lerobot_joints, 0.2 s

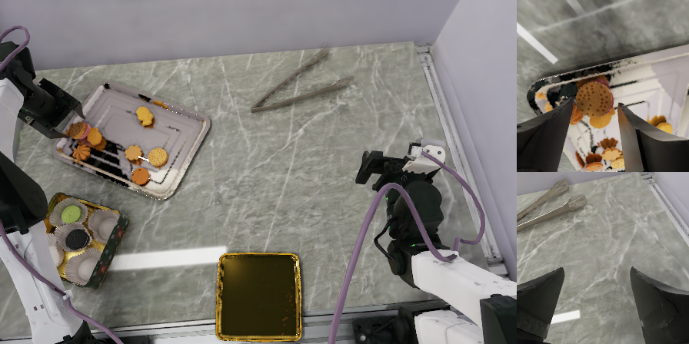R joints 3 77 12 54 13 7, 344 -317 118, 97 -16 -18, -18 -98 -8, 83. L joints 13 148 137 -62 -4 -38, 534 422 46, 28 13 -95, 77 -63 14, 59. Camera 47 -30 790, 39 -1 -92, -7 -100 -2
{"right_j1.pos": 2.7, "right_j2.pos": 76.6, "right_j3.pos": 11.9, "right_j4.pos": 53.7, "right_j5.pos": 13.5, "right_j6.pos": 7.0, "right_grip.pos": 100, "left_j1.pos": 13.2, "left_j2.pos": 148.2, "left_j3.pos": 137.4, "left_j4.pos": -61.8, "left_j5.pos": -3.6, "left_j6.pos": -37.8, "left_grip.pos": 71}

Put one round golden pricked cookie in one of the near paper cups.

{"right_j1.pos": 2.7, "right_j2.pos": 76.6, "right_j3.pos": 11.9, "right_j4.pos": 53.7, "right_j5.pos": 13.5, "right_j6.pos": 7.0, "right_grip.pos": 100, "left_j1.pos": 13.2, "left_j2.pos": 149.6, "left_j3.pos": 137.3, "left_j4.pos": -61.6, "left_j5.pos": -3.5, "left_j6.pos": -37.3, "left_grip.pos": 71}
